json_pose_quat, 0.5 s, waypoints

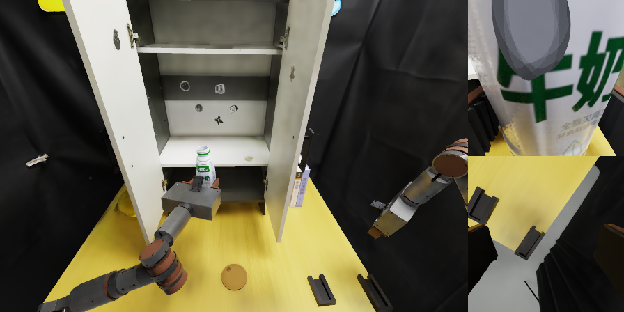R 583 -451 271, 27 1 -96, 61 -77 16, 72. L 674 94 367, 96 -25 -10, -25 -97 0, 61. Base. Camera 145 2 772, 86 0 -50, 0 -100 0
{"right": {"position": [0.583, -0.451, 0.271], "rotation": [0.039, 0.933, 0.334, 0.129], "gripper": 0.072}, "left": {"position": [0.674, 0.094, 0.367], "rotation": [0.085, 0.737, -0.094, 0.664], "gripper": 0.061}, "base": [0.000, 0.000, 0.000]}

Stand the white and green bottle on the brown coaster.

{"right": {"rotation": [0.039, 0.933, 0.335, 0.129]}, "left": {"position": [0.562, 0.083, 0.273], "rotation": [0.128, 0.731, -0.131, 0.657], "gripper": 0.058}}
